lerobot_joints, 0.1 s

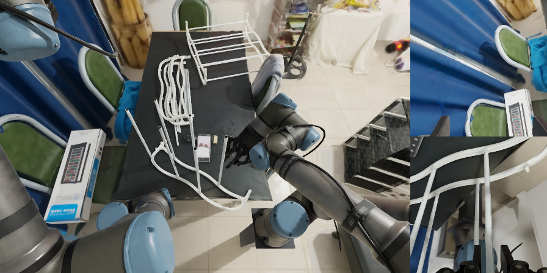R joints -56 -64 -135 -71 137 88, 202 -99 241, -41 58 -70, -81 -58 0, 24. L joints -69 -66 -68 -89 109 39, 349 386 742, 54 53 -65, 1 -78 -62, 88. Camera -117 -17 972, 52 0 -86, 0 -100 0
{"right_j1.pos": -56.4, "right_j2.pos": -64.2, "right_j3.pos": -135.4, "right_j4.pos": -70.9, "right_j5.pos": 136.9, "right_j6.pos": 87.9, "right_grip.pos": 28, "left_j1.pos": -69.2, "left_j2.pos": -66.1, "left_j3.pos": -68.5, "left_j4.pos": -89.1, "left_j5.pos": 109.3, "left_j6.pos": 39.2, "left_grip.pos": 100}

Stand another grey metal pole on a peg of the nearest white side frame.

{"right_j1.pos": -61.8, "right_j2.pos": -64.7, "right_j3.pos": -129.3, "right_j4.pos": -82.1, "right_j5.pos": 136.7, "right_j6.pos": 80.0, "right_grip.pos": 28, "left_j1.pos": -69.2, "left_j2.pos": -66.1, "left_j3.pos": -68.5, "left_j4.pos": -89.1, "left_j5.pos": 109.3, "left_j6.pos": 39.2, "left_grip.pos": 100}
